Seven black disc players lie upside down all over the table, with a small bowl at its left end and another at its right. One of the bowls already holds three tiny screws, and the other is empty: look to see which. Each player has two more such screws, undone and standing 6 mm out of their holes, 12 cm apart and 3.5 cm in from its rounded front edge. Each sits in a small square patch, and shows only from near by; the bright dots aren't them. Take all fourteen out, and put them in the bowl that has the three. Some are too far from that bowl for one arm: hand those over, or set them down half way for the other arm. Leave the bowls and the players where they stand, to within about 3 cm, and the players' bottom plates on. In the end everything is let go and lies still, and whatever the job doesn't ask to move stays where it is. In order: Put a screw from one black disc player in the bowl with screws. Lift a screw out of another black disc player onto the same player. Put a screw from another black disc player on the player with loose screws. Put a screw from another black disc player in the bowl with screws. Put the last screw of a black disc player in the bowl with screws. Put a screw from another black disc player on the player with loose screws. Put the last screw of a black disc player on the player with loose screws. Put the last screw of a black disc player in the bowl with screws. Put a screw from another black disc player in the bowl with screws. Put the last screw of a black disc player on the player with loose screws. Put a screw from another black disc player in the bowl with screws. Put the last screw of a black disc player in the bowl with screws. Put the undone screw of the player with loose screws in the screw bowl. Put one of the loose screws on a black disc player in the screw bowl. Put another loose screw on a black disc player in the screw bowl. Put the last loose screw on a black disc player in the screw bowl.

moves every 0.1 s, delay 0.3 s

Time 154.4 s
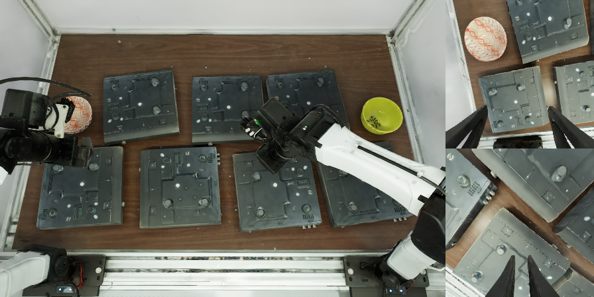C569 R525696316478596516567503574017 L414679316504595531599500486088

R459499490501495501500
R458499489501495501500
R460500490501495501500
R460500489501495500500
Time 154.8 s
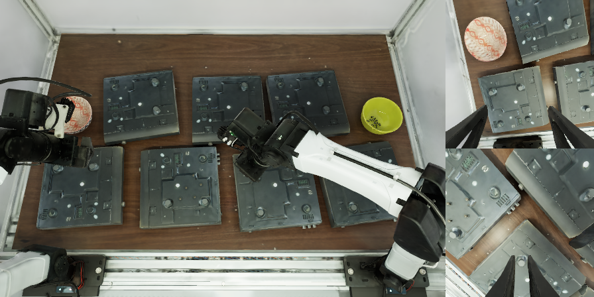C569 R513696311476596515561503579017 L414679316504595531599500486088

R459500488501495500500
R461500490501495500500
R461501488501494500500
R463502488500494500500
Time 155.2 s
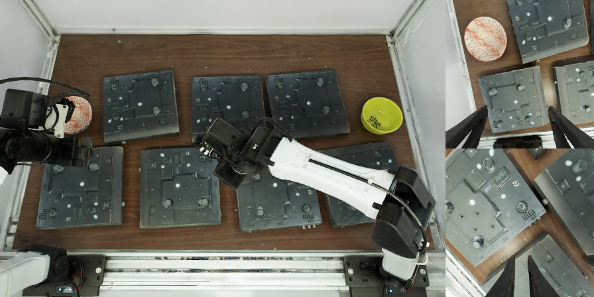C569 R501697307474596514555503584017 L414679316504595531599500486088

R465502489500495500500
R476503493500497500500
R481505493500496499500
R484505495500496499500
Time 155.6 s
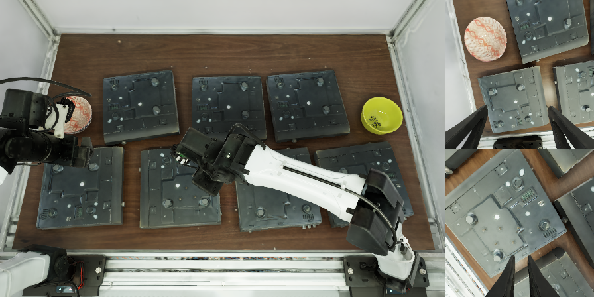C569 R488697303472595512548503588017 L414679316504595531599500486088

R481504496501496500500
R482505495501495500500
R486505495501495500500
R490503498501497500500
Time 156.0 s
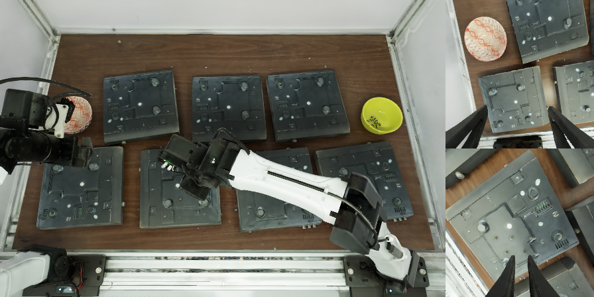C569 R482698300472595511544503590017 L414679316504595531599500486088

R493504500501497500500
R493505501
R493508501501497501500
R492509500501497501500
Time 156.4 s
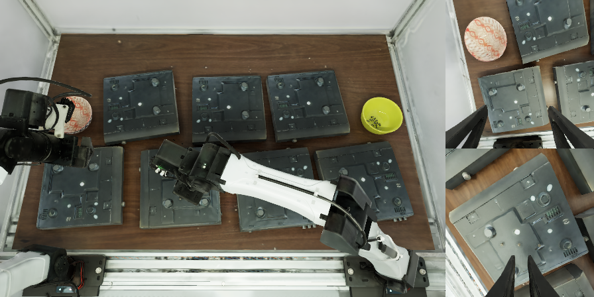C569 R479700298472596510541502591017 L414679316504595531599500486088

R491508501501497502500
R492507501501497502500
R492507501
R493506501
